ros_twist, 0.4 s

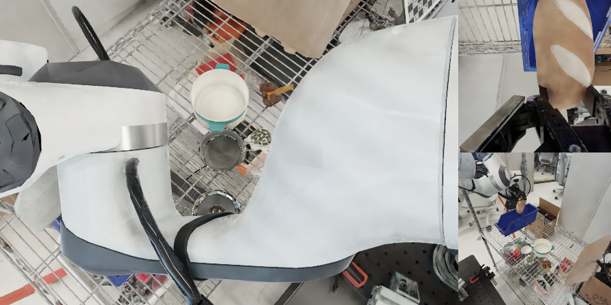R 786 377 256, 58 1 -81, -3 100 -1, 42. Camera 417 325 748, 25 -24 -94, -70 -71 0

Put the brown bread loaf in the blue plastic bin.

twist: {linear: {x: 0.007, y: 0.015, z: 0.000}, angular: {x: 0.03, y: -0.02, z: -0.04}}
gripper: {position: 0.003}
